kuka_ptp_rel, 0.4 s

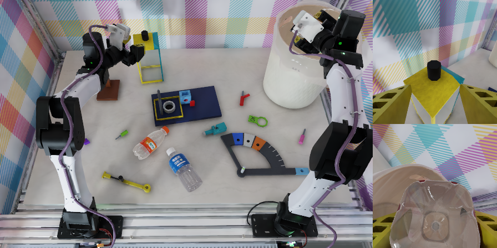R joints -14 100 95 -17 -21 -62, 529 -384 336, 93 12 -35, 36 -54 77, 64. L joints -4 118 88 18 33 7, 591 177 230, 78 -60 -19, -61 -79 1, 62. Camera -166 -6 948, 50 1 -87, -1 -100 -1

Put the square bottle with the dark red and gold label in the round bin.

R: PTP_REL {A1 0.07, A2 -0.12, A3 0.29, A4 -0.37, A5 0.20, A6 -0.04}
R: GRIP(56.5)
L: GRIP(63.4)
